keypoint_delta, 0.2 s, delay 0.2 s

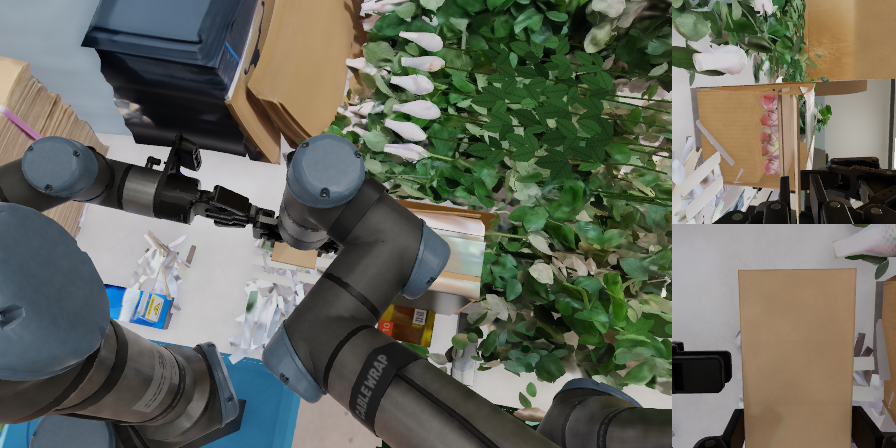R -63 743 220, -17 98 3, 97 18 -16, 74. L -114 736 265, 97 18 -17, 18 -98 -3, 17. Camera 899, 0 95 33, 100 0 0

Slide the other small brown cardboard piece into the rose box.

R501502500512502498490498501 L502503500499501499501492499
